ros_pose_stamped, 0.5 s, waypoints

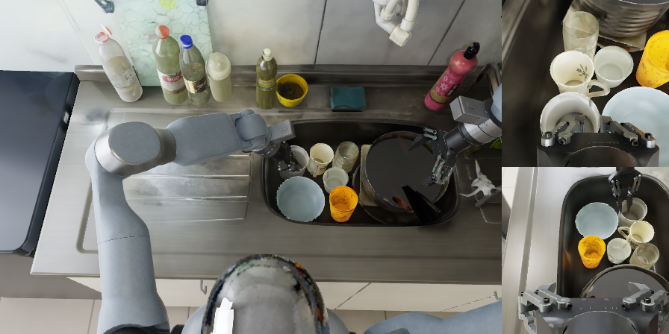R 443 -355 316, -6 40 -92, 100 0 -6, 102. L 549 -92 98, 10 -48 -87, -98 -18 -1, 22. Camera -1 3 1209, 44 4 -90, 4 -100 -3
right_pose: {position: {x: 0.4425, y: -0.3554, z: 0.3161}, orientation: {x: -0.696, y: -0.688, z: -0.123, w: 0.165}}
right_gripper: {position: 0.1024}
left_pose: {position: {x: 0.5489, y: -0.0917, z: 0.0978}, orientation: {x: 0.743, y: -0.620, z: 0.197, w: 0.157}}
left_gripper: {position: 0.0220}

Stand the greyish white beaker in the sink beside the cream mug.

right_pose: {position: {x: 0.4425, y: -0.3554, z: 0.3161}, orientation: {x: -0.695, y: -0.689, z: -0.122, w: 0.165}}
right_gripper: {position: 0.1032}
left_pose: {position: {x: 0.5494, y: -0.0918, z: 0.2178}, orientation: {x: 0.744, y: -0.619, z: 0.198, w: 0.154}}
left_gripper: {position: 0.0741}
